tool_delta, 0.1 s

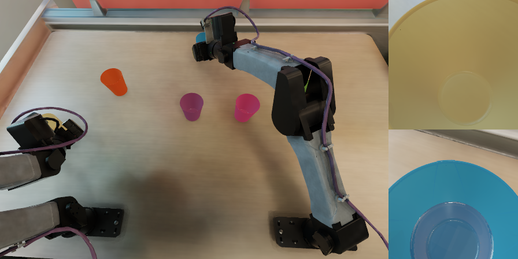R 34 481 578, -32 56 77, 92 1 38, 68. L -477 517 212, -59 61 52, 68 3 73, 92. Camera 549, -2 91 41, 100 2 0

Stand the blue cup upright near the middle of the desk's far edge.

R482501507500497500496 L522510506496506498501
